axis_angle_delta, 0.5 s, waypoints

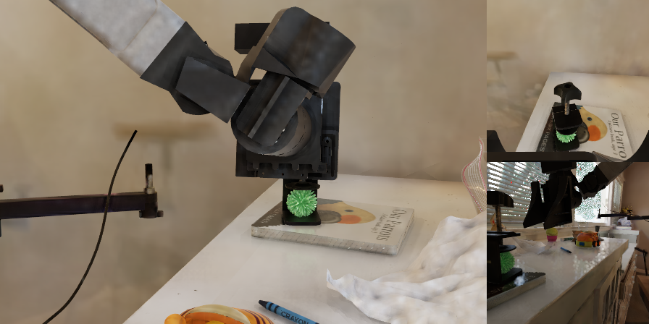R 476 211 97, 22 95 -21, 98 -22 2, 55. Camera 421 -465 253, 0 98 -21, 100 0 0

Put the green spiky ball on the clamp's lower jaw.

position: -0.4 -0.1 -0.7; rotation: -0.12 0.98 0.15 1.2; gripper: 5.5
